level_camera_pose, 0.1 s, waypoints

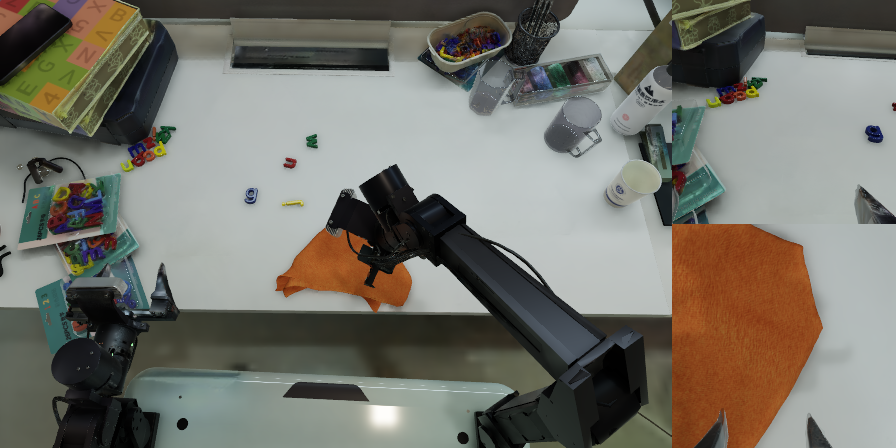R 74 766 295, -16 94 30, 41 -21 89, 38. L -327 744 230, 1 18 98, 100 -4 -1, 88. Camera 868, 0 92 39, 100 0 0
R518692324484594530541479589038 L418686307501518598600496499088

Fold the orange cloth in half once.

R517692324486596525538482591036
